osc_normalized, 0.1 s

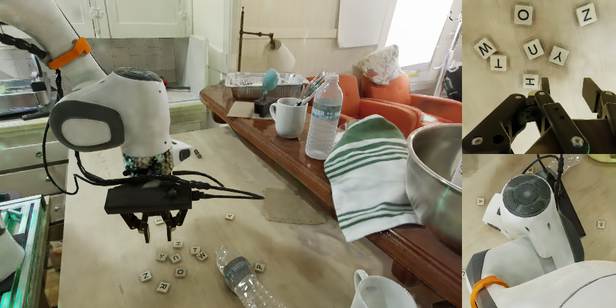R 345 -124 40, 1 2 -100, -95 30 0, 42. Camera 280 -588 474, 40 79 -46, 90 -43 3

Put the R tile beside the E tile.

[-0.027, -0.148, -0.005, -0.001, -0.003, -0.126, 0.08]
